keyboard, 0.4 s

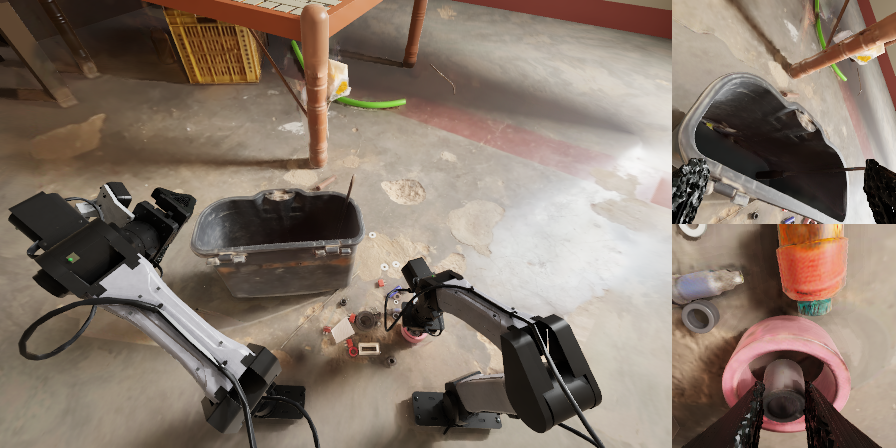R 224 814 281, 1 100 0, 100 -1 -10, 26. L -291 423 348, 12 49 86, 64 -71 31, 94. Camera 850, 0 78 62, 100 -1 0

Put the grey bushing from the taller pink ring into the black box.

R> d2 r29 s5 k2 l1 x11
